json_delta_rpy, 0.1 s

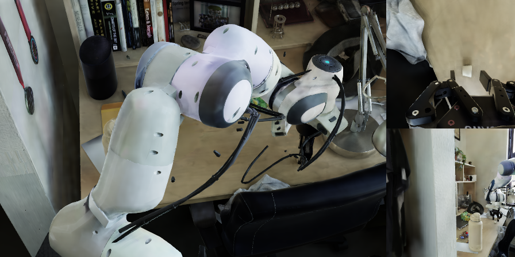R 555 -297 47, -2 1 -100, 99 12 -2, 51. Camera -338 -253 1175, 61 19 -77, 28 -96 -1

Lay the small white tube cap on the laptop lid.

{"arm": {"position": {"x": -0.2, "y": 0.1, "z": -2.9}}}
